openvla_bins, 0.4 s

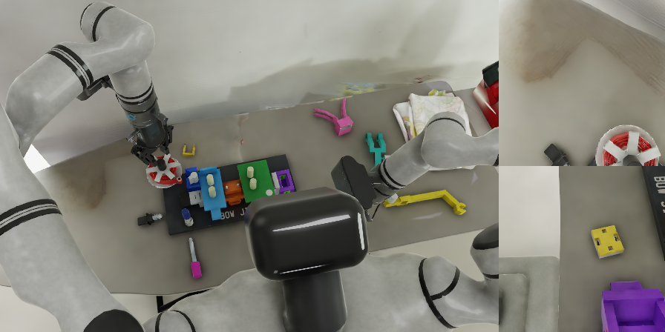R 164 122 898, -42 51 75, -22 -86 47, 52. L -180 -23 839, -2 47 88, 61 -69 38, 27. Camera 870, 0 -48 -88

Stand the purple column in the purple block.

127 118 112 129 128 127 42 128 128 128 128 128 128 115
